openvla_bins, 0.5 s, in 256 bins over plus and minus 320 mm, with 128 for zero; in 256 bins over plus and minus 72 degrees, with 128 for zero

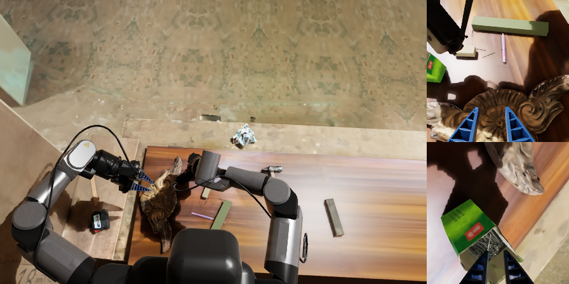R -68 100 1282, -18 4 98, -56 -82 -7, 15. L -247 168 1127, 73 45 51, -27 88 -40, 25. Camera 1326, 2 -41 -91

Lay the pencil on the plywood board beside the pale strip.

159 140 105 115 111 154 132 143 137 134 131 112 135 61
